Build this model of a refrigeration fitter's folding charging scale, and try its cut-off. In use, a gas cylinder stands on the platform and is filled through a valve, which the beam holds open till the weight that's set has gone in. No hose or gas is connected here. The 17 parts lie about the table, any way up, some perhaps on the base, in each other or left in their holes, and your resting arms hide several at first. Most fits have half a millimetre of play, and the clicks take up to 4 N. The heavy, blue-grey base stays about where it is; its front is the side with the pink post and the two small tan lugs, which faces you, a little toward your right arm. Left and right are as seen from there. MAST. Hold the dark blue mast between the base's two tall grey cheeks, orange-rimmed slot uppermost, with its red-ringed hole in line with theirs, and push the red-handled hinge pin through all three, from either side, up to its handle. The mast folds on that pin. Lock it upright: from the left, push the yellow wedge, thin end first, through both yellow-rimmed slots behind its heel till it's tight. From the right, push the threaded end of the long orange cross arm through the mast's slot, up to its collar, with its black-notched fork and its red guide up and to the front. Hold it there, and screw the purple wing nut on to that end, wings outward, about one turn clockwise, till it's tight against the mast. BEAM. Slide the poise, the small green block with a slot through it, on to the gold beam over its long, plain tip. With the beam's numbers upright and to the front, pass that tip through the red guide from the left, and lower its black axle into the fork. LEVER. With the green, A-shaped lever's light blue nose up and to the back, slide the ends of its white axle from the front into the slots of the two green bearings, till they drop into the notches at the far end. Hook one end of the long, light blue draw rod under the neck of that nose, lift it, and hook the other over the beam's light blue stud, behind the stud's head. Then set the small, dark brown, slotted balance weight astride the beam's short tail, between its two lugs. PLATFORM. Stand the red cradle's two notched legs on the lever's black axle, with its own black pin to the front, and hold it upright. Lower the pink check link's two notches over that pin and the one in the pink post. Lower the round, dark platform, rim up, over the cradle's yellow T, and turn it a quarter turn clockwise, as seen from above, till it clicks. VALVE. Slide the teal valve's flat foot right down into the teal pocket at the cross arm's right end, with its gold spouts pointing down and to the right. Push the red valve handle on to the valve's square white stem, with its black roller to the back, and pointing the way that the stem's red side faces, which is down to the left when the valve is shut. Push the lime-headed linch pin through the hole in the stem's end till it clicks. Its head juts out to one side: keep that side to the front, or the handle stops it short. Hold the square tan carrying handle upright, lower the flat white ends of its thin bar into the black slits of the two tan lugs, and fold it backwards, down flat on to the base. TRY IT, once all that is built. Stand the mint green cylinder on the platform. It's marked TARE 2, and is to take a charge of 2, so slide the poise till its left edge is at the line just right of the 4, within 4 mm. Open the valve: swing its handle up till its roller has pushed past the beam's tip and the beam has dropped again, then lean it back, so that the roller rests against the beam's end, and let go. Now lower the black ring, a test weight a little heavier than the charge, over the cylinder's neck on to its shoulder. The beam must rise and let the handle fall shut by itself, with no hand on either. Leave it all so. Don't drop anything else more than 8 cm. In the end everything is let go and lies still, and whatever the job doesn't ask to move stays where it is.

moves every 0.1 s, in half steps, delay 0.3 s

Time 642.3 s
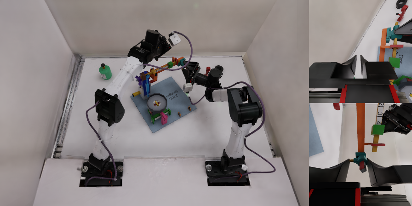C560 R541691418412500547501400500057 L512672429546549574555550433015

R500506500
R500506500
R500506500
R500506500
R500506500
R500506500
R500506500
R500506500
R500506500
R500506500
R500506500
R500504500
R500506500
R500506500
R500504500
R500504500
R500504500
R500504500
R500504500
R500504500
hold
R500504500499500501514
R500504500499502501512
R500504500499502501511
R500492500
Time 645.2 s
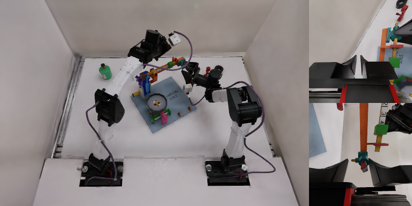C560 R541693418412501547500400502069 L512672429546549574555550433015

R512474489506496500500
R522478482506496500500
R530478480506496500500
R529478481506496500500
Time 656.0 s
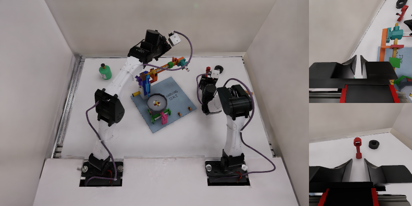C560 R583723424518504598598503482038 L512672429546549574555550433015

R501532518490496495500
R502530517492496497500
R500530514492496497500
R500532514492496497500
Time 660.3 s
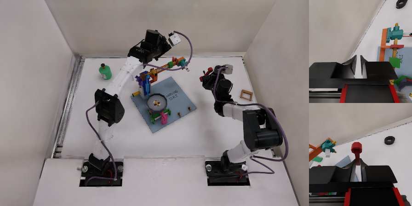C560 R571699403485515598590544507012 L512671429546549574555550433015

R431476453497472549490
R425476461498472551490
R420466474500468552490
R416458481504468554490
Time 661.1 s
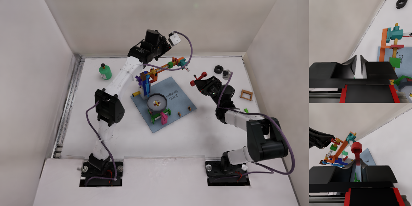C560 R555694394460508591561576520012 L512671429546549574555550433015

R449464496505480528490
R459464500509484521490
R467468503509488516490
R471476510510492510490
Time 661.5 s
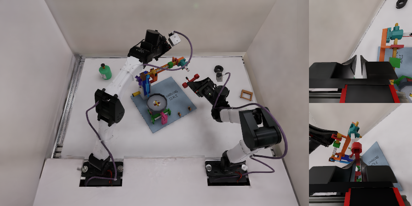C560 R547697394449507586546586521012 L512671429546549574555550433015

R474484511507494507490
R479480506507496504490
R480478508507496504490
R481482509506498503490
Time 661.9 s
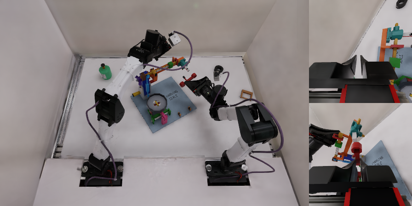C560 R544697395445504584540589522012 L512671429546549574555550433015

R481486509
R481488509
R483486511
R484484509
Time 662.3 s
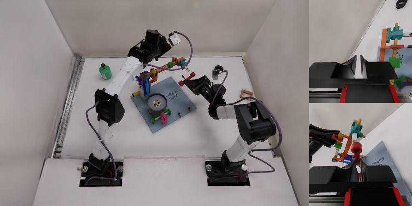C560 R543697397445503583540589523012 L512671429546549574555550433015

R486486505
R487490501
R489490500
R490490501
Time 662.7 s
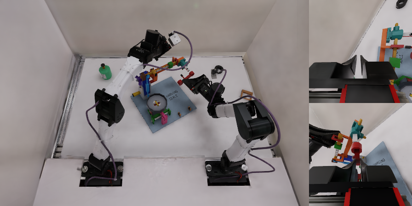C560 R542696398444503583540589524012 L512671429546549574555550433015

R490490501
R493490501
R497490503
R500492503
R500494503
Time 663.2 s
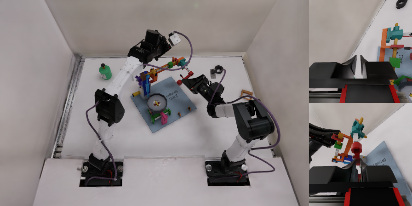C560 R541696398444503583539589524012 L512671429546549574555550433015

R501496501
R500496500
hold
hold
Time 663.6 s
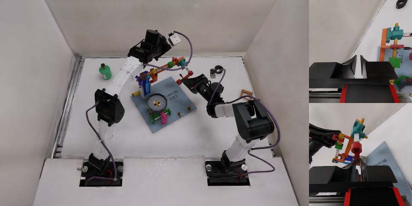C560 R540696398444502583539589524012 L512671429546549574555550433015

hold
hold
hold
hold
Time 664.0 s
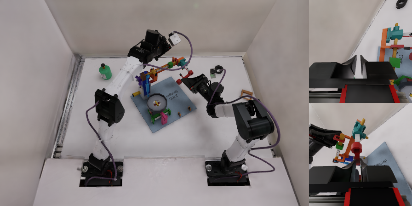C560 R540695398444501583539589525012 L512671429546549574555550433015

R499504501
R498508504503500497490
R498508504
R498506504
R498498504
R498494504
R498496504
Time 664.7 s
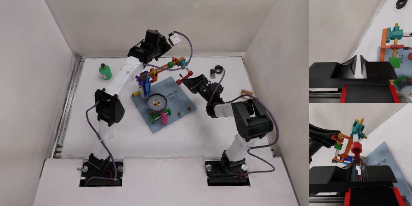C560 R540696398444502583539589524012 L512671429546549574555550433015

hold
hold
hold
hold
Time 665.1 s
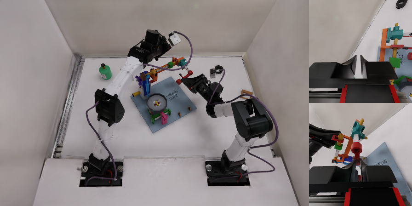C560 R540696399444501583539589525012 L512671429546549574555550433015

hold
hold
R499500501
hold
hold
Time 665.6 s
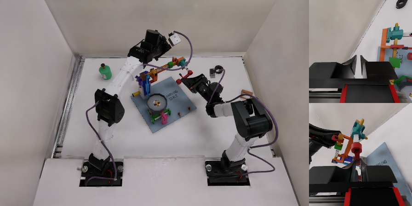C560 R540696399444501583539588526012 L512671429546549574555550433015

hold
hold
hold
R501502501
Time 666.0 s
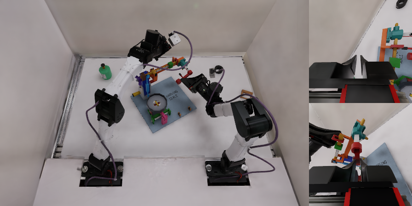C560 R540696399444501583540588526012 L512671429546549574555550433015

R500502503
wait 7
R500498500
R499498501
hold
R500498500
hold
R501500499500500500490
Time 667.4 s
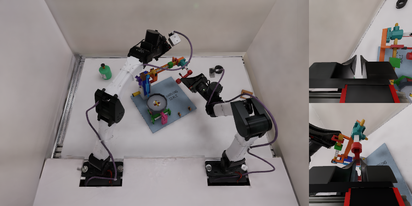C560 R540696400444500583539588526012 L512671429546549574555550433015

hold
hold
hold
hold
R500500500
hold
R499500501501500501490
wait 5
R499500501
hold
hold
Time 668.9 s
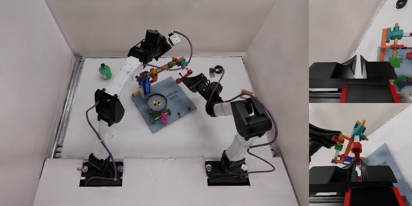C560 R540696400444500583539588527012 L512671429546549574555550433015

R499498501
hold
hold
hold
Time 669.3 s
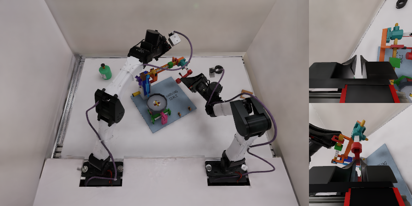C560 R540696400444499583539588527012 L512671429546549574555550433015

hold
R499498501
hold
R499500501
hold
R499502501
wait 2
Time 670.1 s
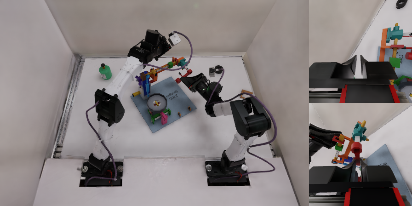C560 R539695400444499583539588528012 L512671429546549574555550433015

hold
R499502501
hold
hold
R500502503
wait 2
R500502503
R498502504
R496502507
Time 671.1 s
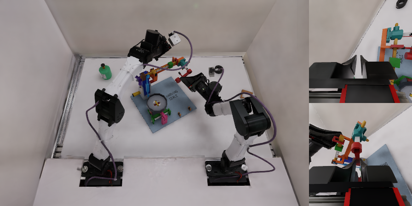C560 R539695401444499583539588528012 L512671429546549574555550433015

R494500511
R494500508
R497500506
hold
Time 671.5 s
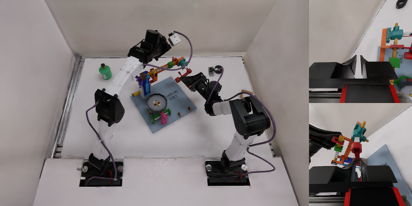C560 R539695402444499583539588527012 L512671429546549574555550433015

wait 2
R497500506
R494500508
R493500513
R493500513
R491500514
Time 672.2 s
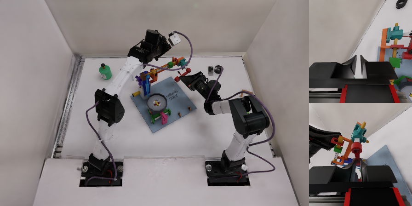C560 R538695403444499583539588527012 L512671429546549574555550433015

R491500514
R491500514
R493500513
R493500513
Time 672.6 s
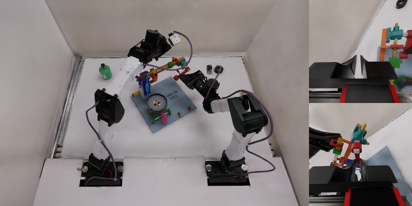C560 R537695405444499583539588527012 L512671429546549574555550433015

R493500513
R495500510
R497500506
hold
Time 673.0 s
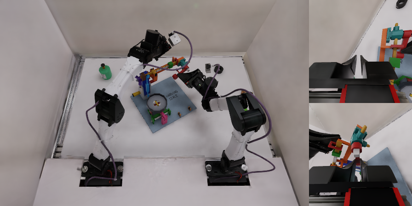C560 R535695407444499583539588527012 L512671429546549574555550433015

hold
R499500501500500500522
R499500501500500500522
R499500501500500500520
R500504500
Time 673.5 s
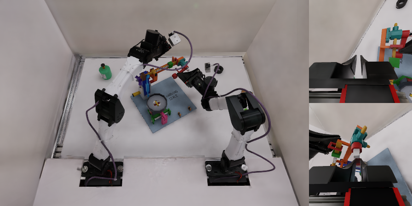C560 R535695408444499583539588527012 L512671429546549574555550433015

R500508497
R501508499
R501506499
R509502489
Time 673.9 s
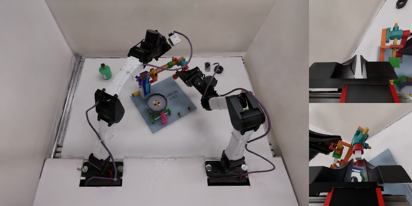C560 R535694408444498583539588528033 L512671429546549574555550433015

R516500479500500500500
R519498468
R522494460503498500500
R518476467507496502500
R519470471510498502500
R521472475510498502500
R523476472507500502500
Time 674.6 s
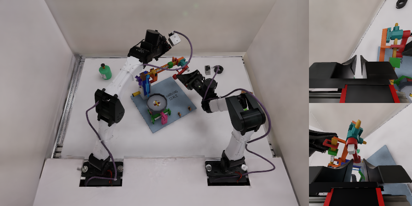C560 R536698405444502583539589524033 L512671429546549574555550433015

R523474472507500502500
R522470474510500502500
R523470475510498502500
R519472479510498502500
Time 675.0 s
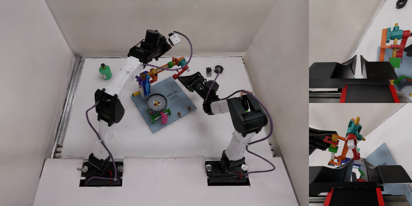C560 R537699403444503583540589524033 L512671429546549574555550433015

R516474482510498502500
R512472486510498502500
R509470486510498502500
R510470488510498502500
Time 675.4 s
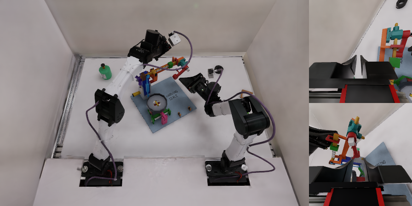C560 R539699401445503583540589523033 L512671429546549574555550433015

R510470488510498502500
R509474492507498502500
R504482496
R500496497
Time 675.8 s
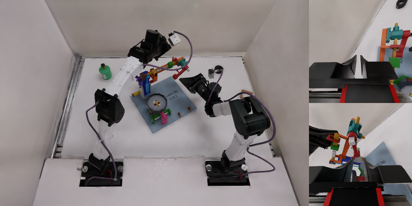C560 R540697400444501583539589525033 L512671429546549574555550433015

R499504499
R500506500
R500506500
R500506500
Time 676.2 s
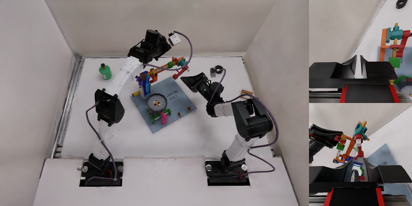C560 R540694399444498583538588528033 L512671429546549574555550433015

R500506500
R500506500
R500506500
R500506500
R500506500
R501504501
R501504501
R501504501
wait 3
R512516492490494490506
R520530484478486480506
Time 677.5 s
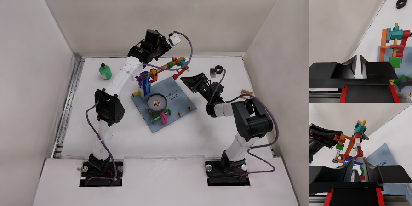C560 R540695399444499583539588527033 L512671429546549574555550433015

R542528474471482469500
R553516469471478464500
R555504473474476464500
R553506475476476465500
R550520472473476465500
